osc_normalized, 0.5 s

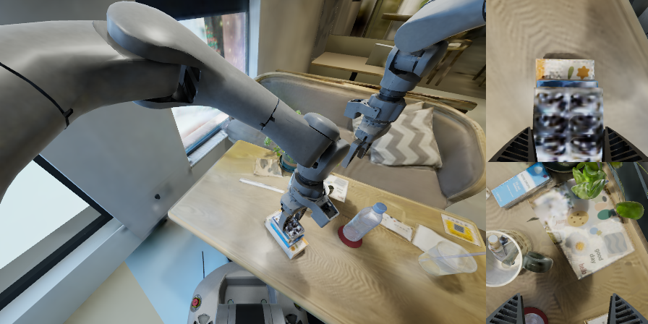R 504 -393 253, 0 -5 -100, 50 -86 4, 80. L 321 -144 128, 0 0 -100, -51 86 0, 64. Base. Camera 58 23 685, 71 0 -70, -1 -100 0

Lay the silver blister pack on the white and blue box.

[0.000, 0.000, 0.000, 0.000, 0.000, 0.000, -0.36, 0.000, -0.010, -0.050, -0.003, -0.001, 0.023, -0.02, 0.000, 0.000, 0.000]
